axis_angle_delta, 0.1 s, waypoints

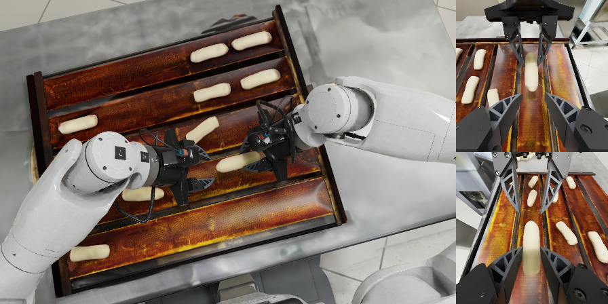R 318 -92 154, 0 61 -79, 100 0 0, 28. L 316 -2 165, -2 -63 -77, -100 3 1, 50. Camera 153 -6 940, 24 -6 -97, -24 -97 0

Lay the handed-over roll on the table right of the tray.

right position: 1.5 -11.3 -0.2; rotation: -0.92 -0.22 -0.33 1.6; gripper: 2.6
left position: 1.3 10.7 -0.2; rotation: 0.43 -0.16 -0.89 6.1; gripper: 5.0
